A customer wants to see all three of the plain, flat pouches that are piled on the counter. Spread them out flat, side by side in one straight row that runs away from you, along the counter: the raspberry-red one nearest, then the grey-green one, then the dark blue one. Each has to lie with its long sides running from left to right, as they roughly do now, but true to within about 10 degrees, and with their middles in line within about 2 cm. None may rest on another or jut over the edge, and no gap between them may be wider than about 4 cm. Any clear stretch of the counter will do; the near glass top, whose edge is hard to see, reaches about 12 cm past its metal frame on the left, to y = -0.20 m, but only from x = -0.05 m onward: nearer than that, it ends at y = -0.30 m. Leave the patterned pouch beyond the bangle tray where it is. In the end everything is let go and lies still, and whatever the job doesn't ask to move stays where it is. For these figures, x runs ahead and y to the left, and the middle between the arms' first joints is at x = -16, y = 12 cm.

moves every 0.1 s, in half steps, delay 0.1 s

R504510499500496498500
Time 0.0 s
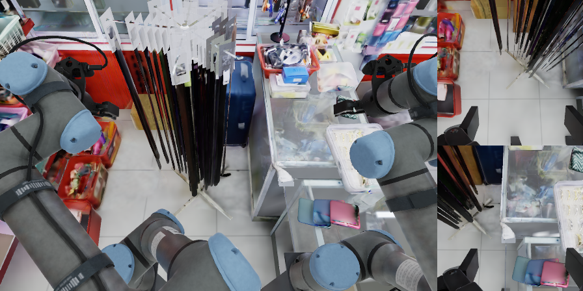C555 R601637382499587549600499503088 L419644380501589545600498501087

R507520496497494497500
R517550492494486491500
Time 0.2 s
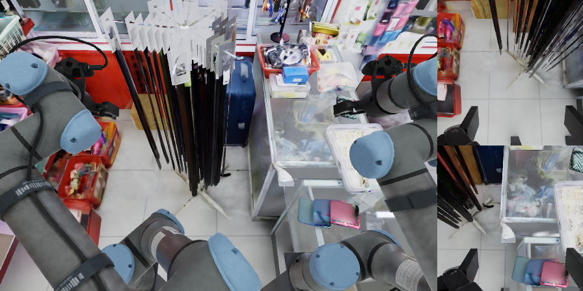C555 R602639382499587549600498505088 L419644380501589545600498501087

R522570489491480490500
R533604484486468485500
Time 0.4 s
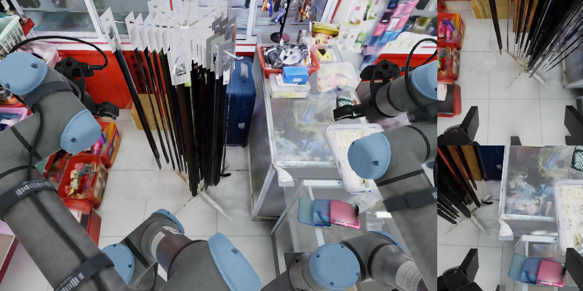C555 R603645381500589546599495510088 L419644380501589545600498501087

R539620483484462483500
R544640479481458480493
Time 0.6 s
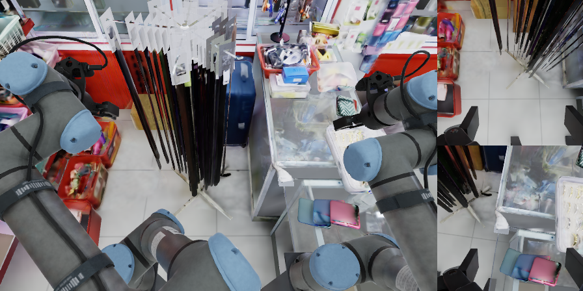C555 R607655379499591542597491522088 L419644380501589545600498501087

R546644479481456482493
R548646476481454482490
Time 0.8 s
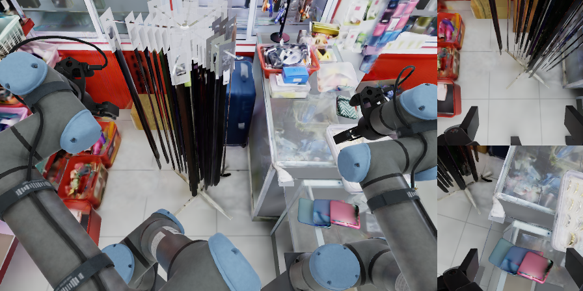C555 R611668377499593536592487536081 L419644380501589545600498501087

R548646478482454484500
R546646477482454486495
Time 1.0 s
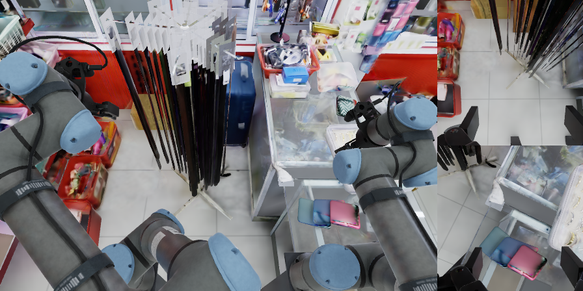C555 R615682375500595530585484550078 L419644380501589545600498501087

R546646479480454486500
R546644477481452488495
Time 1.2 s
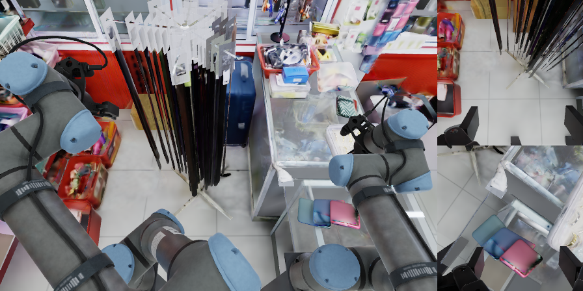C555 R619695373499597525576484563076 L419644380501589545600498501087

R546644479481452488500
R548644476482452492495
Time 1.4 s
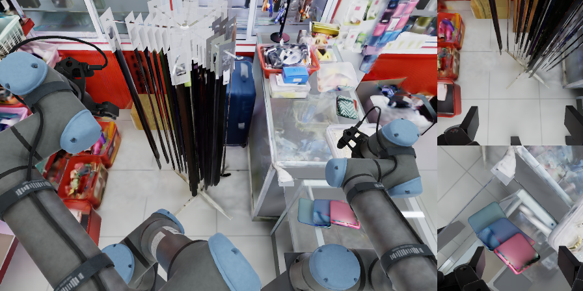C555 R624708371500598519565486575073 L419644380501589545600498501087

R546646477480452492500
R546642477480452494495
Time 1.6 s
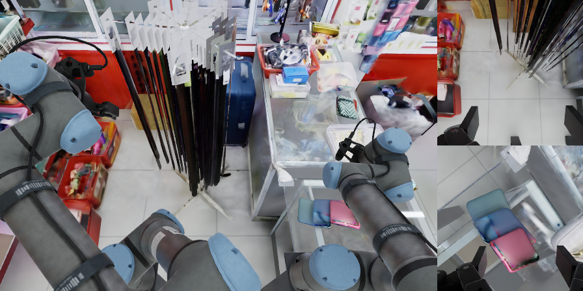C555 R628721369500599513553489584071 L419644380501589545600498501087

R544640477481454496500
R539618481485462497500
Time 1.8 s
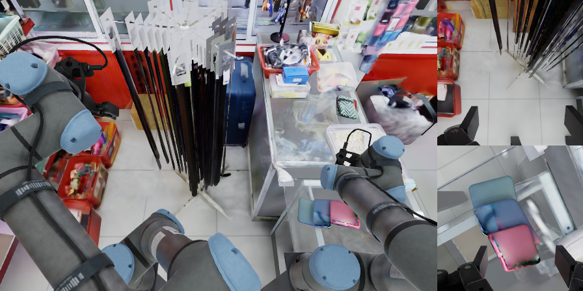C555 R632734367500600507539494592068 L419644380501589545600498501087

R533600482487468499500
R522564489491478498500
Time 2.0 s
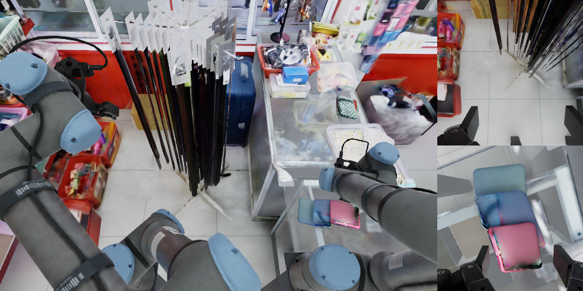C555 R635743365500600503529498596067 L419644380501589545600498501087

R517544492494484499500
R505518497498494500500
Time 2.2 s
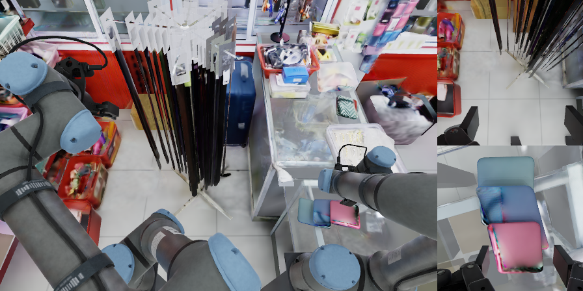C555 R636748365500600500524500597067 L419644380501589545600498501087

R504508499
hold
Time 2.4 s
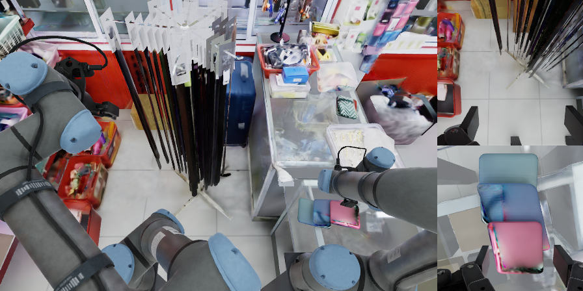C555 R636749364500600500523500597067 L419644380501589545600498501087

hold
hold
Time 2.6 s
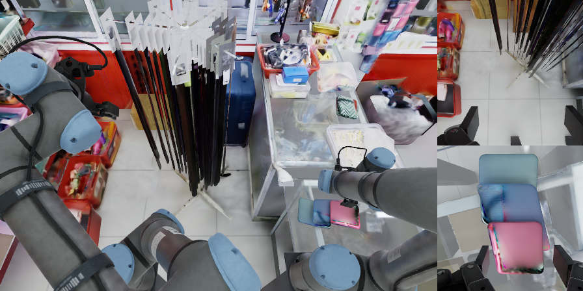C555 R637749364500600500523500597067 L419644380501589545600498501087

hold
R498510500
R496522501501500504500
R492552500503500514500
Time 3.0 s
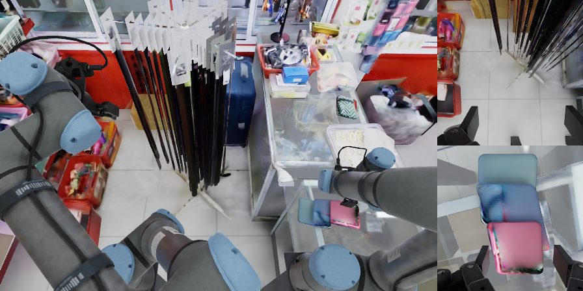C555 R636750365499600500523500597067 L419644380501589545600498501087

R488572501505500521500
R484604500506498527500
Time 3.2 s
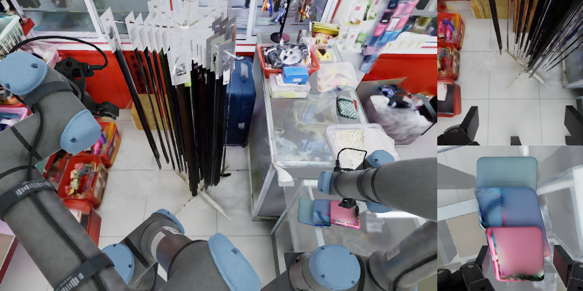C555 R636756365493600502523500597067 L419644380501589545600498501087

R480620501505498532500
R484620500504498526500
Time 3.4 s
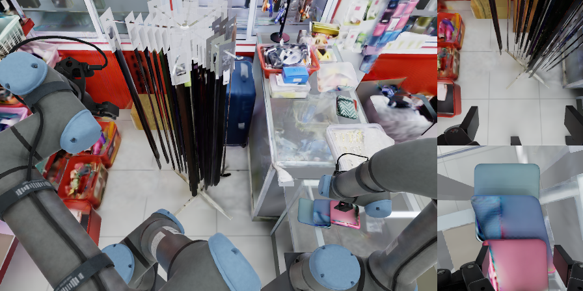C555 R634767365484599504522500598067 L419644380501589545600498501087

R488604503504500516500
R496574501
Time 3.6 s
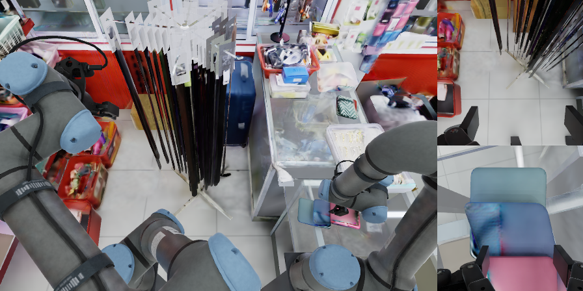C555 R633777365477597505522500598067 L419644380501589545600498501087

R498556500
R508536498
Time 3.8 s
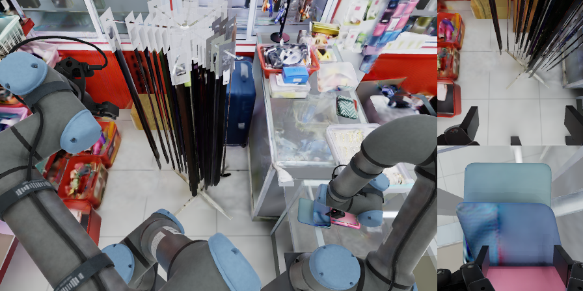C555 R632782365477597505522500598067 L419644380501589545600498501087

R514532497
R531522493
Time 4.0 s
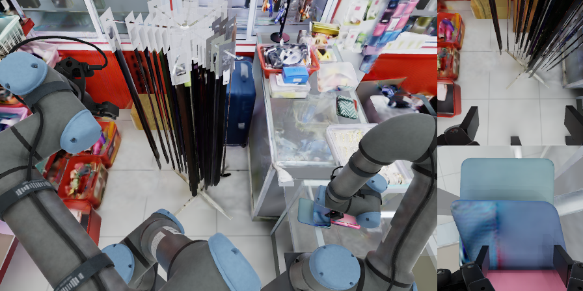C555 R633785365477597505522500598067 L419644380501589545600498501087

R543516490
R556514485
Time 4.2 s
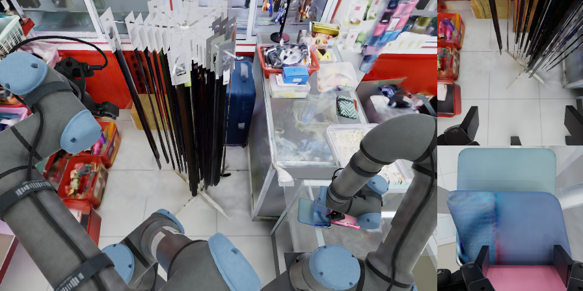C555 R637787364477597506522500598067 L419644380501589545600498501087

R558516484
R558516484
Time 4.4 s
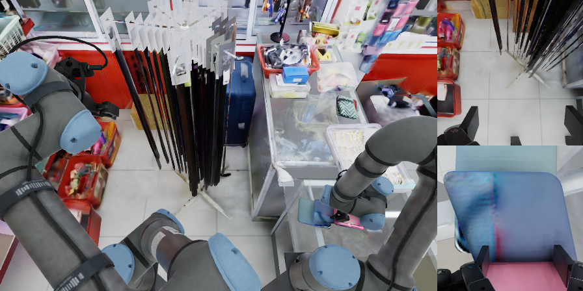C555 R642788363477597506522500598067 L419644380501589545600498501087

R558514486
R555514487
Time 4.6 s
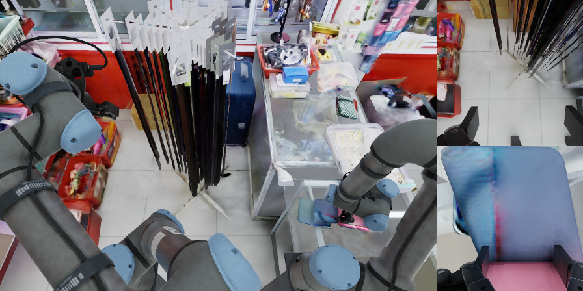C555 R647789362477597506522500598067 L419644380501589545600498501087

R551514488
R542512488
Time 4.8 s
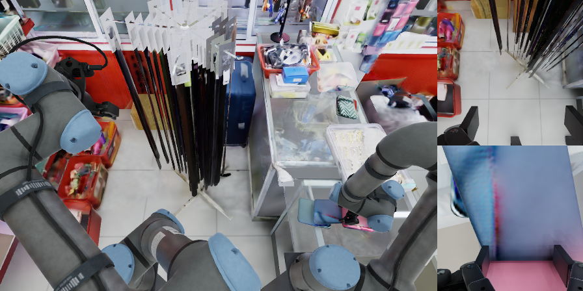C555 R652790361477597506522500598067 L419644380501589545600498501087

R538508489
R521490493498504500500
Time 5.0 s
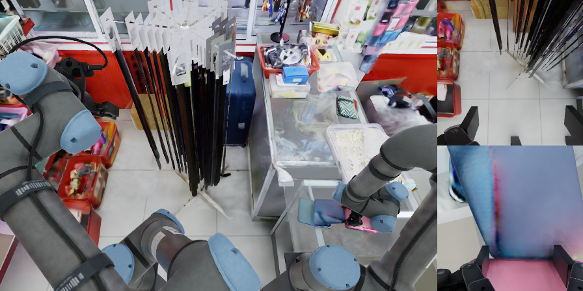C555 R656791360477597506522500598067 L419644380501589545600498501087

R506474499496510499500
R500448502493526496500
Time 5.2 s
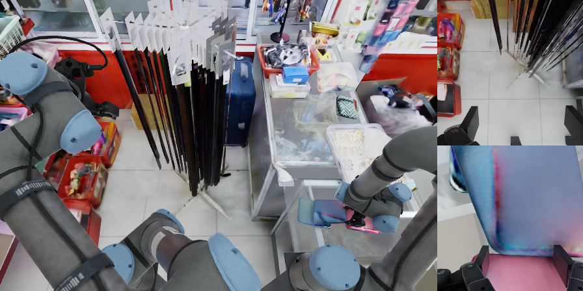C555 R657789359477597505524501597067 L419644380501589545600498501087

R505434505490540492500
R523436511485564489500
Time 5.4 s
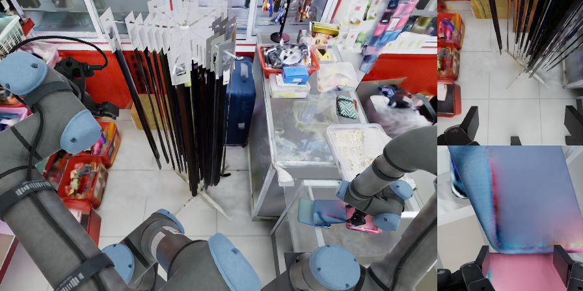C555 R657784360480598505535503594067 L419644380501589545600498501087

R538450520483578490500
R556464528483596488500
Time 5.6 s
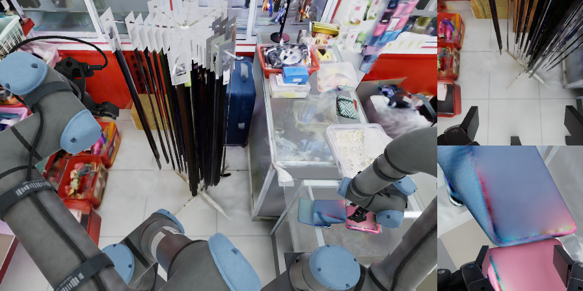C555 R660779361484599503556506582067 L419644380501589545600498501087

R563464532483604488500
R567466531485608487500
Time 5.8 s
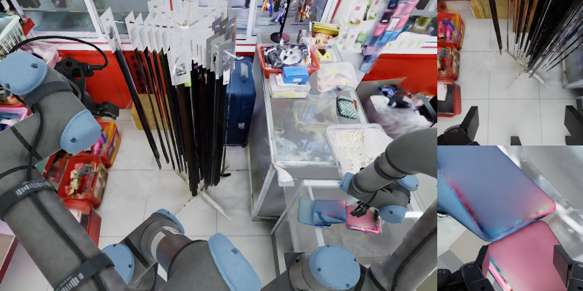C555 R666776364489599502580508560067 L419644380501589545600498501087

R565466532489606486500
R555472526493592487500
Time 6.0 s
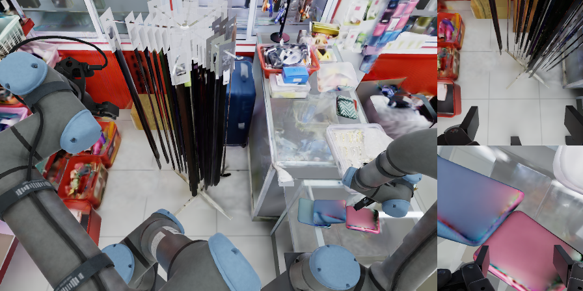C555 R672773367493600501595506530067 L419644380501589545600498501087

R546476522495578489500
R530482515496550493500
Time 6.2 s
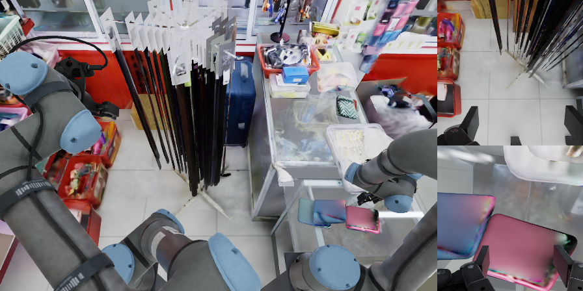C555 R676771369497600500600503504067 L419644380501589545600498501087

R521488509499534494500
R509494504500514498500
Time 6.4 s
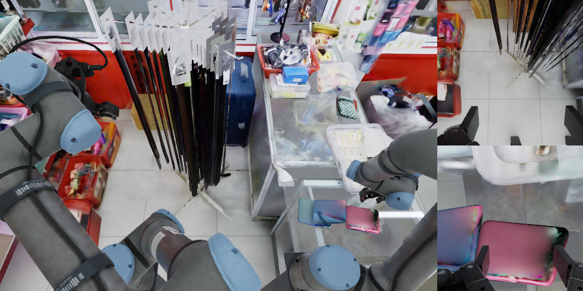C555 R678770370499600499600501492067 L419644380501589545600498501087

R503496503500506498500
hold
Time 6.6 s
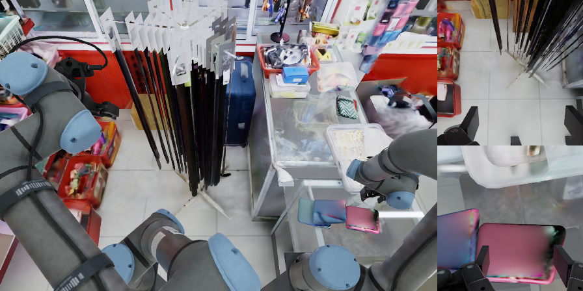C555 R679770370500600500599500489067 L419644380501589545600498501087

hold
hold
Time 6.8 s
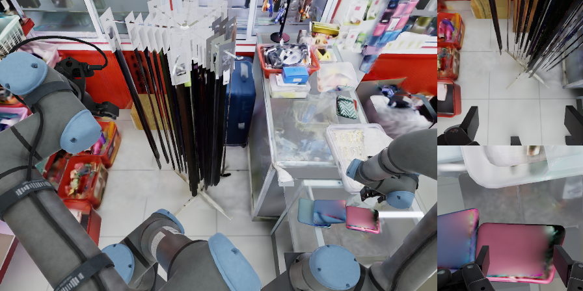C555 R679770370500600499599500489067 L419644380501589545600498501087

hold
R501508506504502501500
R504518509506502501500
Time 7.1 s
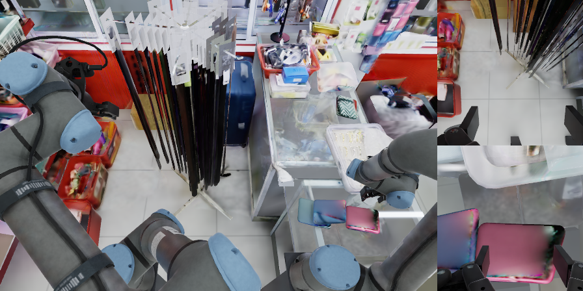C555 R679770370500600500599500489067 L419644380501589545600498501087

R509546520515506501500
R512566526518508500500
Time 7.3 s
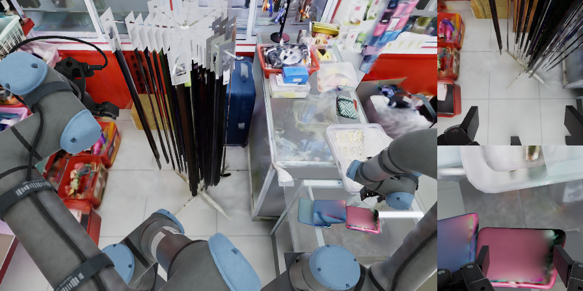C555 R679772372500600503599500488067 L419644380501589545600498501087

R511588528519508502500
R509594522515506501500
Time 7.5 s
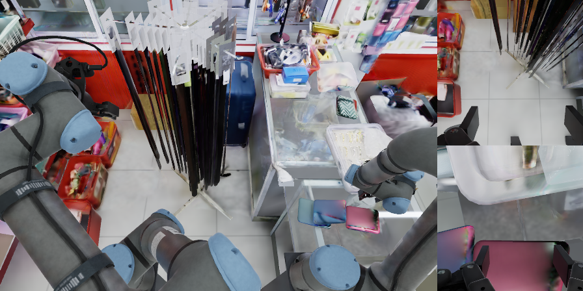C555 R681780375500599510599501485067 L419644380501589545600498501087

R505580511508504500500
R503562503
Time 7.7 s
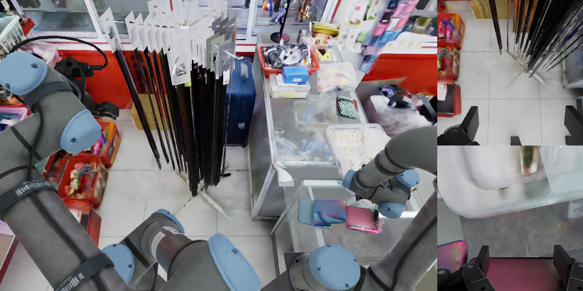C555 R681788377500599514599502484067 L419644380501589545600498501087

R498540492
R497534488
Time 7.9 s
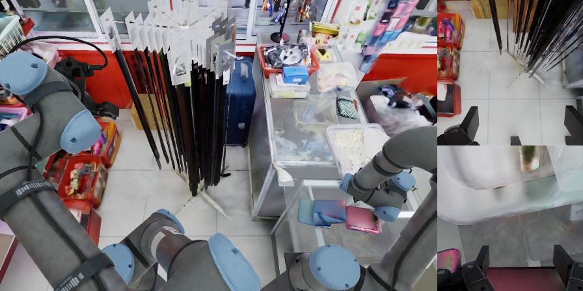C555 R681792377500599514599502483067 L419644380501589545600498501087

R494520466496500501500
R492512448494502501500
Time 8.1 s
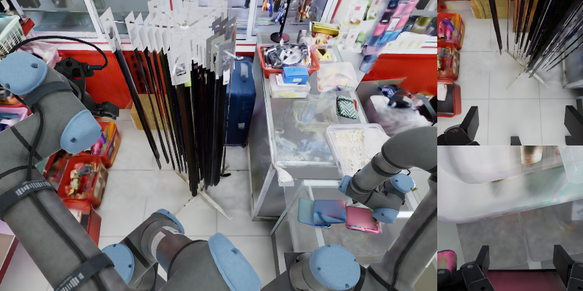C555 R681794375500599514599502483067 L419644380501589545600498501087

R490504430492502502500
R489500429492502500500
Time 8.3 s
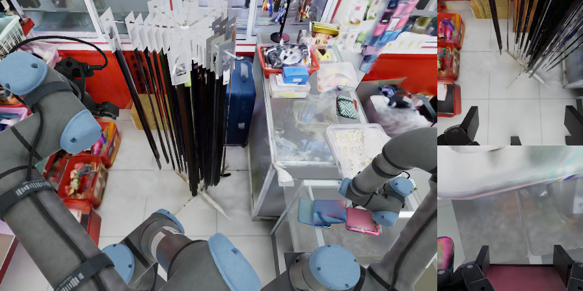C555 R680795369500599511598502482067 L419644380501589545600498501087

R489500429490500500500
R487500429489500498500
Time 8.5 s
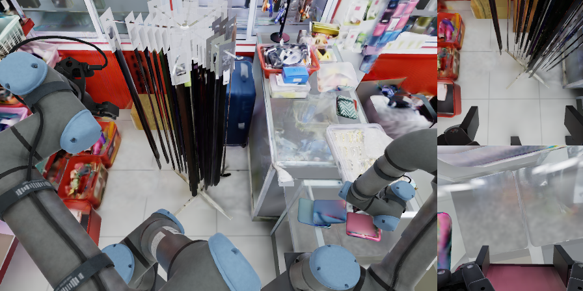C555 R679795362500600508598502482067 L419644380501589545600498501087

R487500427490500500500
R485500426490498500500
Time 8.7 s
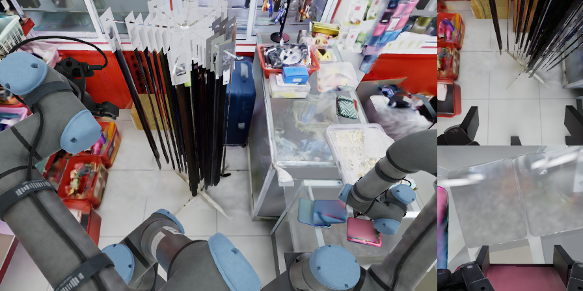C555 R677795356500600505598501482067 L419644380501589545600498501087

R487500427492496500500
R485500428492494500500
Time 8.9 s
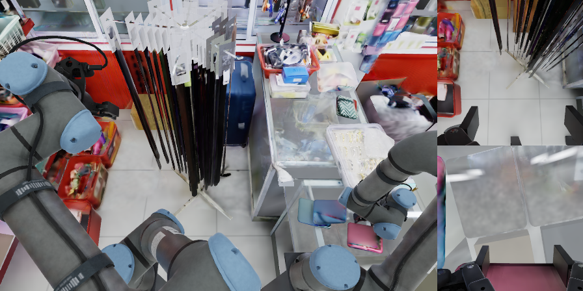C555 R676795349499600502599501483067 L419644380501589545600498501087

R487500427496494499500
R485500428498494499500
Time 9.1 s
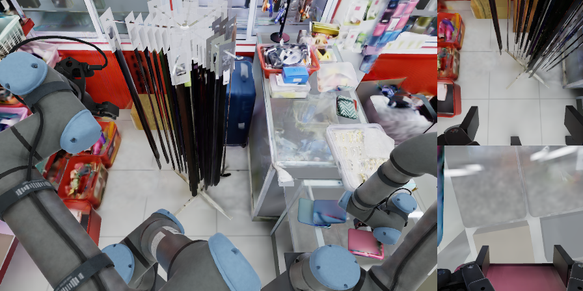C555 R675795343500600500599500485067 L419644380501589545600498501087

R485500428500492500500
R485502428500490500500
